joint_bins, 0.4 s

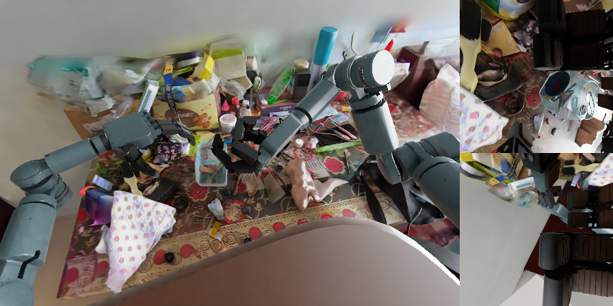R joints 156 -62 -111 -88 -54 -100 32, 384 -132 283, 86 49 13, 51 -86 -8, 31, tips -73 -76 106, -75 -114 112, -54 -128 111, -14 -82 61, 5 -92 54. L joints -127 -102 -99 49 -77 -75 -87, 474 12 167, -13 -11 -98, 58 -81 2, 116, tips -78 57 117, -104 186 106, -81 201 101, -12 82 60, 8 92 53. Torso joints 78. Base. Head -22 49. Camera 58 -22 627, 61 -23 -76, -35 -94 0

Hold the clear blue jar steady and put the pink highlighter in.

128 130 127 126 129 129 129 56 128 128 128 128 128 128 128 128 128 128 128 128 128 128 128 128 128 128 128 128 128 128 201 128 128 128 128 128 128 128 128 128 128 128 128 128 128 128 128 128 128 128 128 128
